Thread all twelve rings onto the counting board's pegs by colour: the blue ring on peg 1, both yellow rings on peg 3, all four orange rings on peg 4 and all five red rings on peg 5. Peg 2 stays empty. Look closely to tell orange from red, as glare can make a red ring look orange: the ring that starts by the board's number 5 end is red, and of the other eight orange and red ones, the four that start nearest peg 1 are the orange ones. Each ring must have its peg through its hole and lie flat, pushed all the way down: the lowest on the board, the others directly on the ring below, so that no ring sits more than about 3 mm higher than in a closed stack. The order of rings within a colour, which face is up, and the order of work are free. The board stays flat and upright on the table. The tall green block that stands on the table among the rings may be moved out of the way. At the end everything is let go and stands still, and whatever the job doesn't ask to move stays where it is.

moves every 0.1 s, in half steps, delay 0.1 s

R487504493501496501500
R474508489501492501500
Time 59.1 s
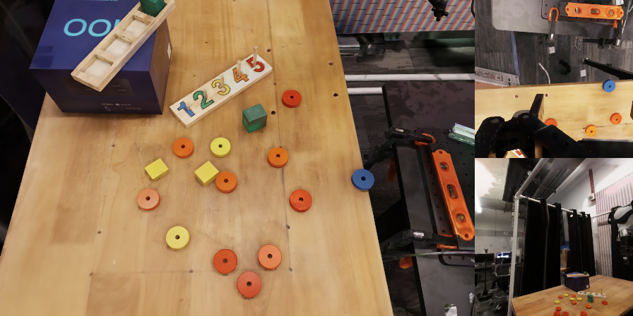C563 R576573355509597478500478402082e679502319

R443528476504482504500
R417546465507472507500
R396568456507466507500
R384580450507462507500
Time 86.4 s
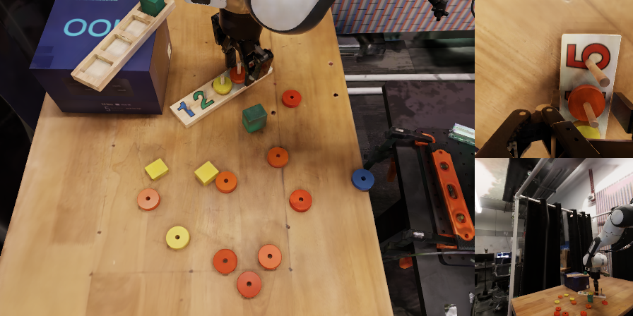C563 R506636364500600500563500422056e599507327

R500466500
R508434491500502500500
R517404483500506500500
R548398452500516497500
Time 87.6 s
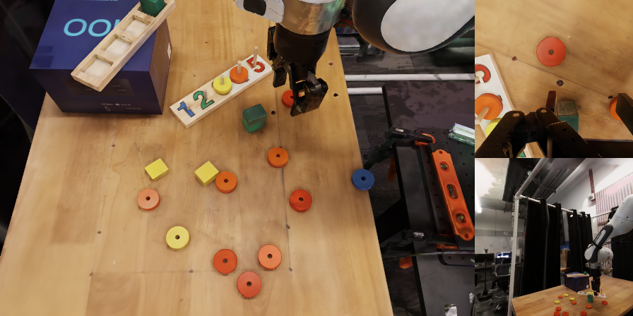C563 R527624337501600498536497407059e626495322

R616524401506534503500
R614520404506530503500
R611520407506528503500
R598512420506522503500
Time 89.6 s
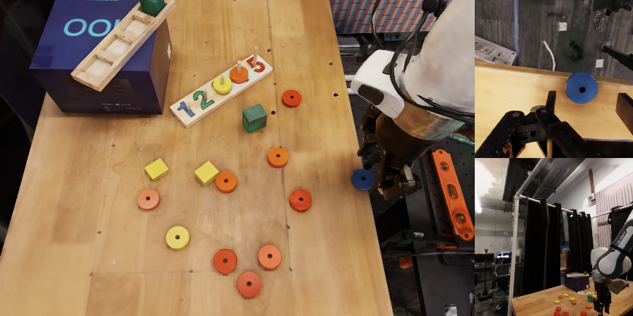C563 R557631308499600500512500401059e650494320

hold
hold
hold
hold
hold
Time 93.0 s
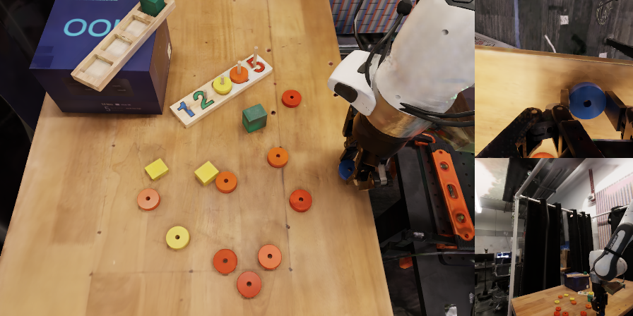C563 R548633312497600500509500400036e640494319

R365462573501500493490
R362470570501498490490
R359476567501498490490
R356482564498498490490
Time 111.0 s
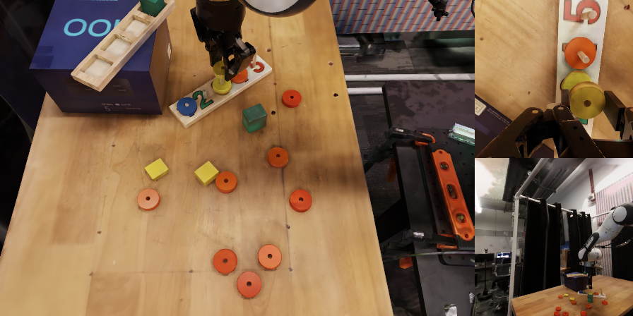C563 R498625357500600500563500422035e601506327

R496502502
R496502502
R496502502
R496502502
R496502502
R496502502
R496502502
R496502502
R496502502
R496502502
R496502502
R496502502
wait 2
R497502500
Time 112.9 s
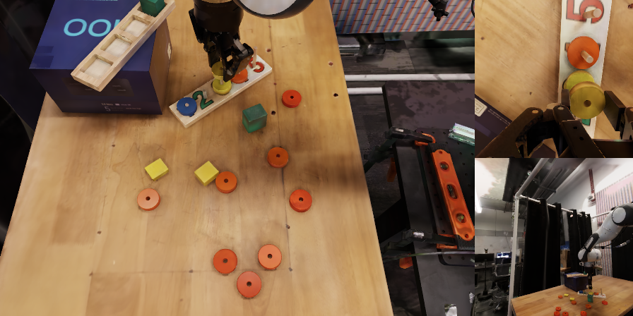C563 R497626357501600500563500422035e600507328

R497510500
R497508500
R497506500
hold
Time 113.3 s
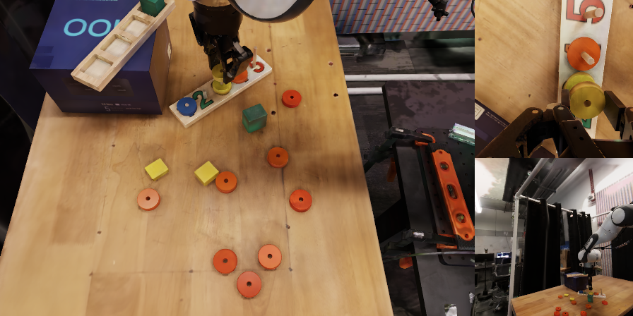C563 R497627357501600500563499422035e599507328

hold
hold
R497502500
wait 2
R499504501
R500504500
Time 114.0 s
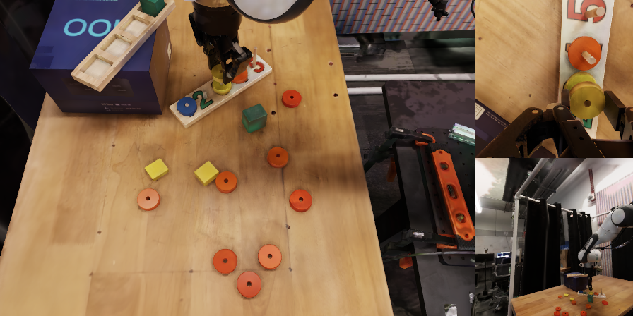C563 R497628357501600500563499422035e598507328

R501504499
R503504500
R504502498
R504502498
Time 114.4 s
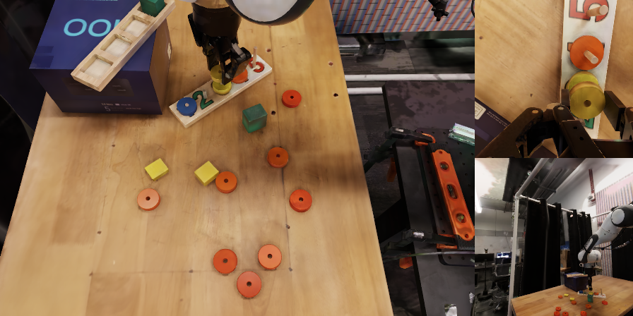C563 R497628357501600500563500422035e598508328

R504502498
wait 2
R501500499
R501502499
R501504499
R500508500
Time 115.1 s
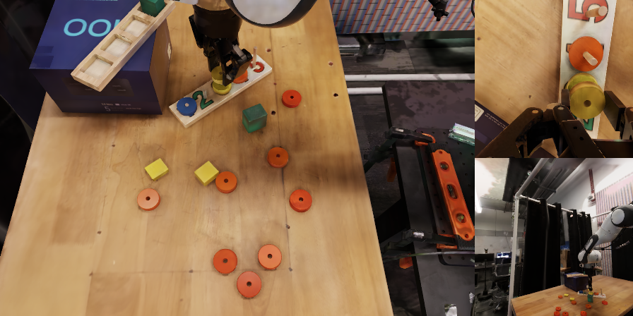C563 R497629357501600500563500422035e598508328

R500512500
R500516500
R500520500
R499518501
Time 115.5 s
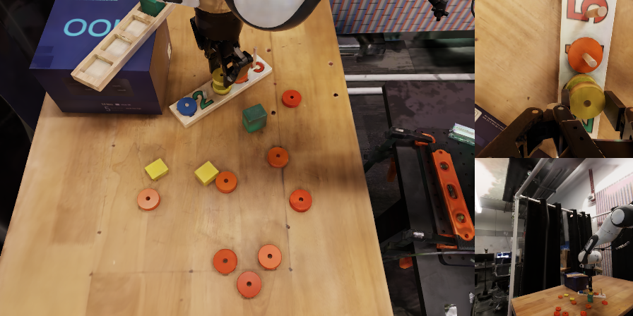C563 R497630357500600500563500422035e598508328

R499518501
R499516501
R497514503
R497514503
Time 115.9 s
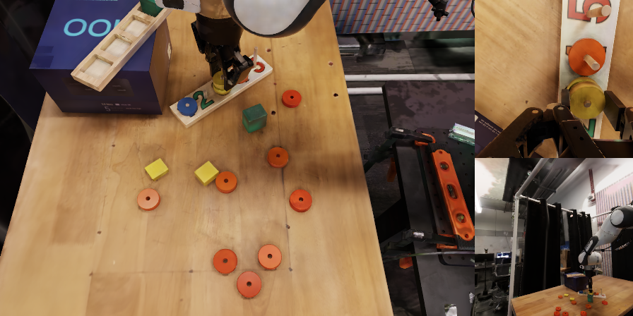C563 R497632357500600500563500422035e597508328

R497510503
R497506503
R499504501
R499502501
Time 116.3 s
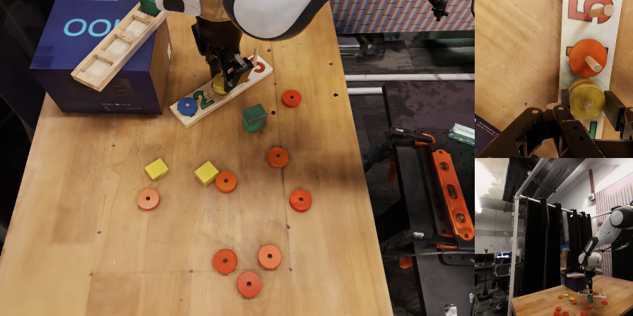C563 R497633357500600500563500422035e597509328

hold
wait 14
R497500500500500500525
R499498501500500500525
R499498501500500500525
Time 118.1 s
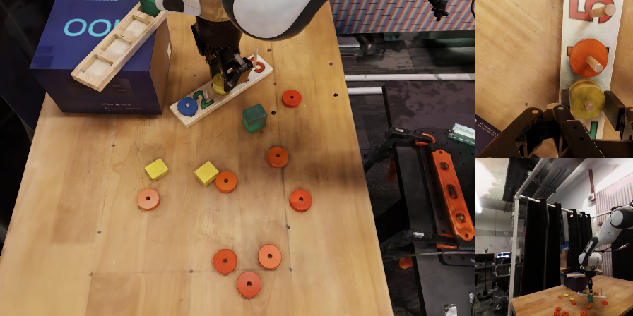C563 R497634357500600500563500422038e596509328

R500496500500500500518
R499478499500500500509
R500460497
R496452472
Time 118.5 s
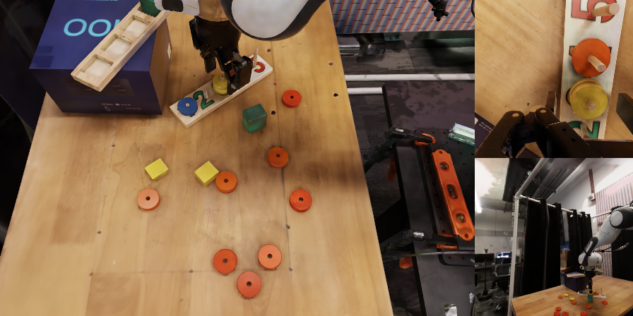C563 R496633358500600500563500422060e596509328

R497448445
R489458401
R481472369
R471488351
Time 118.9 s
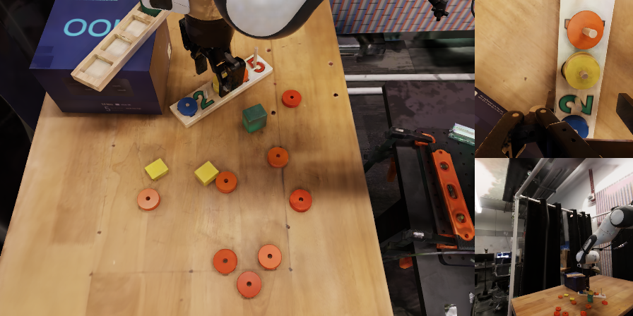C563 R492629350498600499564501423060e597508326

R465502348501504496500
R454510357503504494500
R446518368503504494500
R432520377506506494500
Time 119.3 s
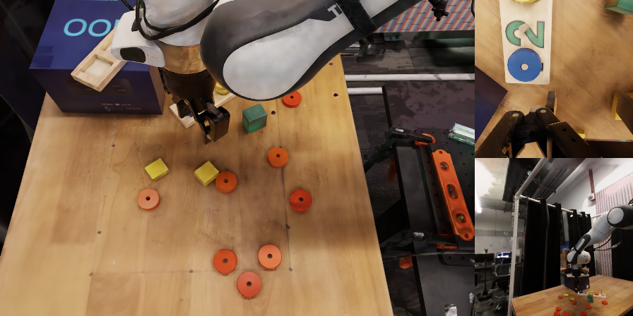C563 R486628325498600497565500424060e594510320

R422522384506506494500
R418516403507506493500
R419514420508504494500
R434508448508504494500
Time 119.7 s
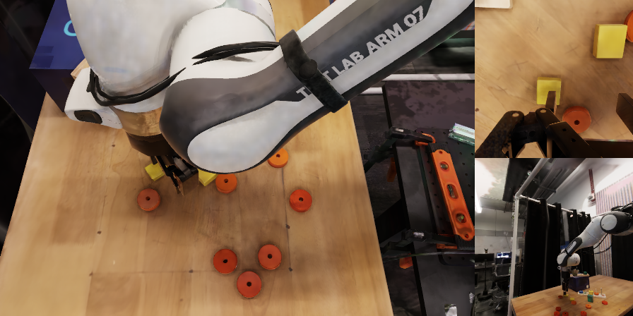C563 R475631306498600496564498423060e586516315

R447504469510504496500
R467502491510504496500
R484498502510504496500
R496496507510504496500
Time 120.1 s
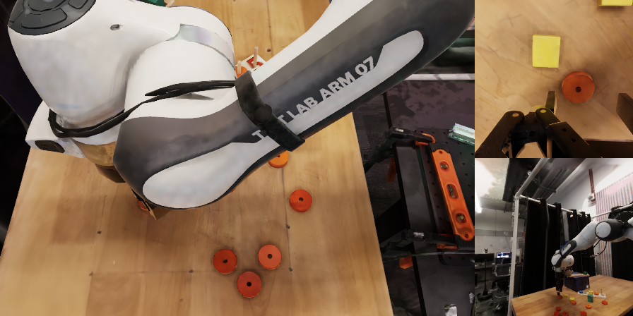C563 R467632299498600496564498423060e580523313

R503494508510504496500
R507494510510504496500
R507494510510504496500
R507496507508502497500
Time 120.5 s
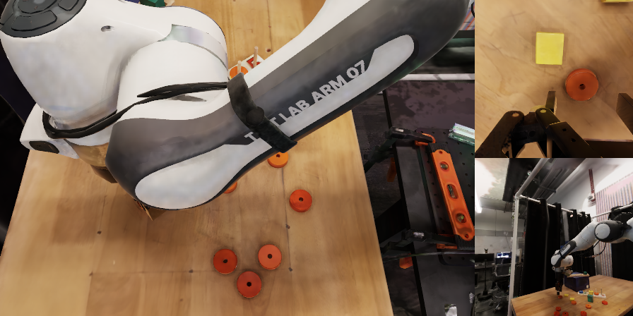C563 R467632300499600497563498423060e579524312

R504498501
hold
hold
hold
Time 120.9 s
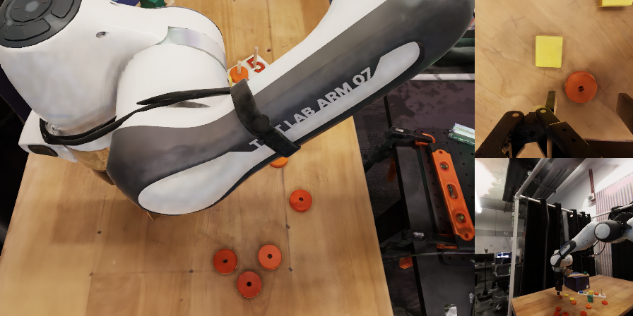C563 R467632300500600500563500422060e579524312

R500500506
hold
hold
hold
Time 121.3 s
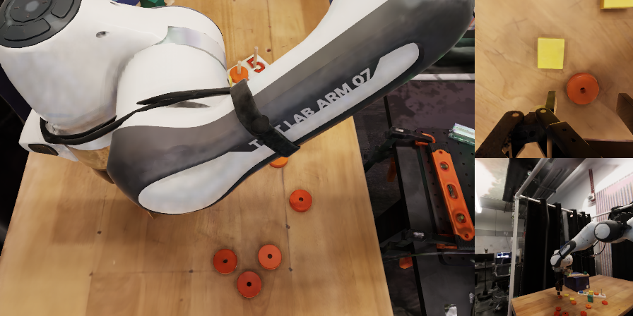C563 R467632300500600500562500422060e579524312

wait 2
R501508499
R501514499
R501526499
R501534499
R499536499
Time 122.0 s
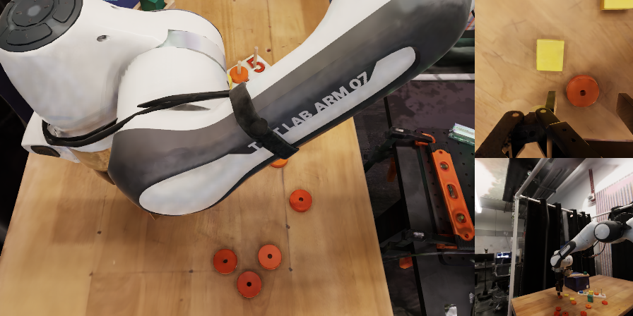C563 R468633301501600500563500422060e579525312

R496534499
R493526499
R491520497
R491512497
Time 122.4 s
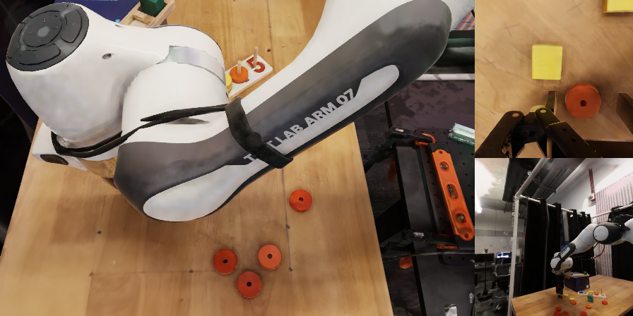C563 R468638301502600501563499422060e578526311

R491508497
R491506497497500506492
R493504499497500506492
R496506499499500504488
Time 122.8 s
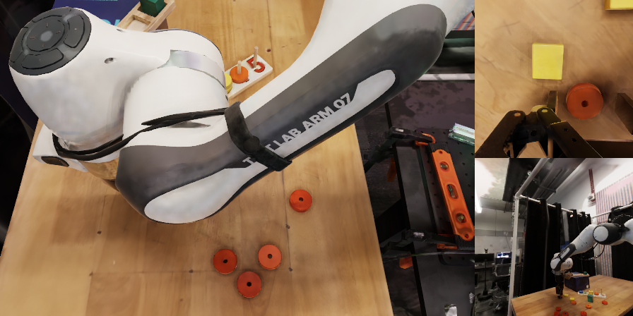C563 R468638300501600500563499422054e577527311

R500506500499500501495
R503504500499500501490
R503502500499500499495
R503500500499500499460
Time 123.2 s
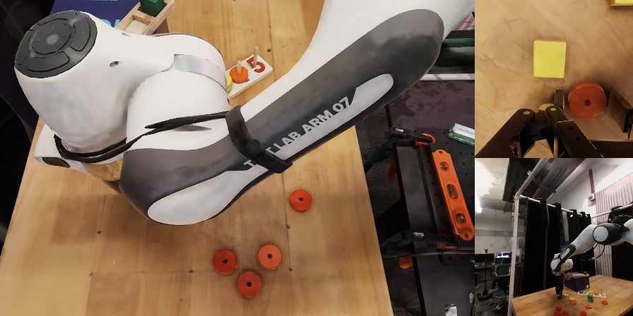C563 R467639300500600500563500422043e577527311

R500500500500500500500
R500500500500500500504
R503486500500500500506
R503486500500500500506
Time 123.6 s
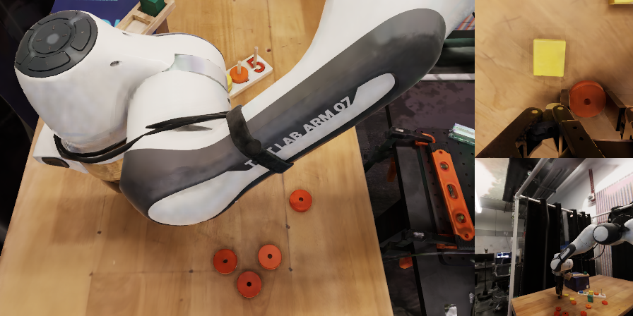C563 R467639300500600500563500422038e577527311

R503486500e506494500
R503486500
R503486500
R503486500
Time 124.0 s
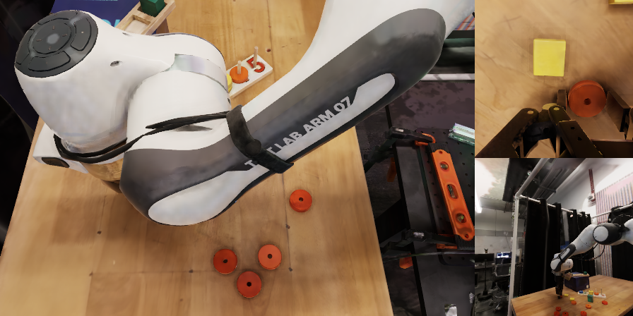C563 R467639300500600500563500422041e577527311

R503486500500500500460
R503488500500500500460
R506490500501500499462
R506496500500500497465
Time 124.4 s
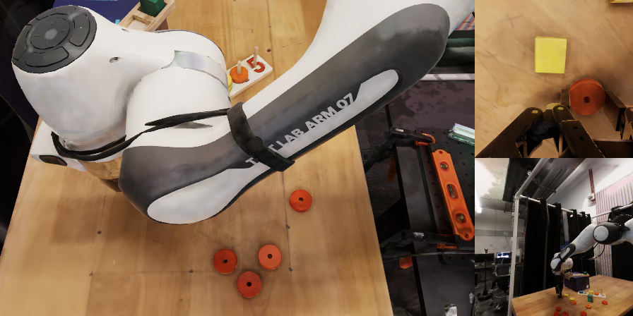C563 R466638300499600500563501422035e578526311

R507500501500500497465
R508502500500500497465
R507502501
R506500500
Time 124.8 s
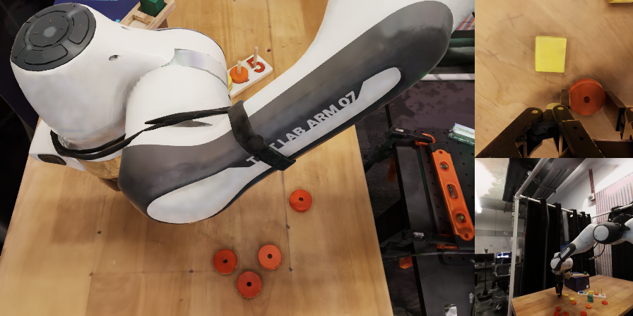C563 R467637300499600500563501422035e578526311

R504498501
hold
R500482500
R500468500
